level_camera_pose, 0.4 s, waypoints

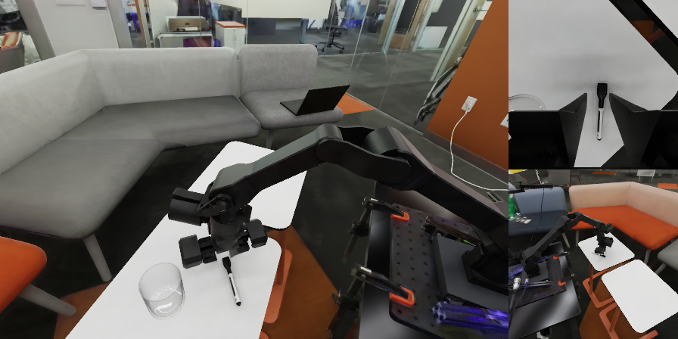R -45 531 355, -6 98 16, 93 0 37, 33. Camera 574, 3 60 80, 100 -6 0
R489633339494598516593500537033

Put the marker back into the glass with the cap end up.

R491636340495599516594500534033
